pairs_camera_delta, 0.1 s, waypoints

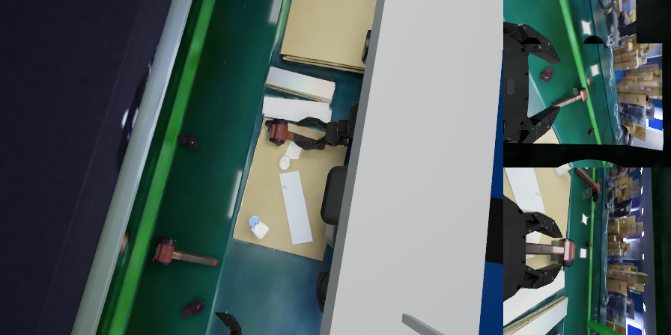R 181 -136 1228, -91 -6 42, 15 -97 18, 72. L -152 510 992, -66 -35 66, 56 -81 14, 108. Camera 1308, 0 -18 -98

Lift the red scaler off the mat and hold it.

R: position x=-4 y=+1 z=+14 rotation rx=-0.5 ry=-0.4 rz=-1.4 grip=+1
